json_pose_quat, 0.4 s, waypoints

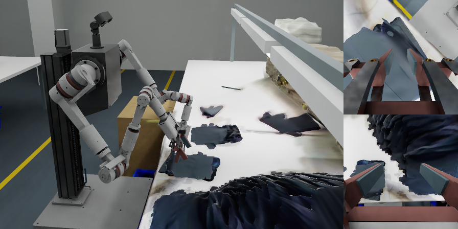R 492 -399 219, 51 9 -85, -11 -98 -17, 77. L 405 -117 42, -23 -25 -94, -70 71 -1, 30. Camera 563 -1713 872, -10 93 -34, 99 11 0
{"right": {"position": [0.492, -0.399, 0.219], "rotation": [0.068, -0.960, 0.077, -0.261], "gripper": 0.077}, "left": {"position": [0.405, -0.117, 0.042], "rotation": [0.157, 0.374, -0.911, 0.071], "gripper": 0.030}}

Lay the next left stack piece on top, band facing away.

{"right": {"rotation": [0.063, -0.959, 0.077, -0.265]}, "left": {"position": [0.405, -0.117, 0.049], "rotation": [0.155, 0.374, -0.912, 0.072], "gripper": 0.036}}
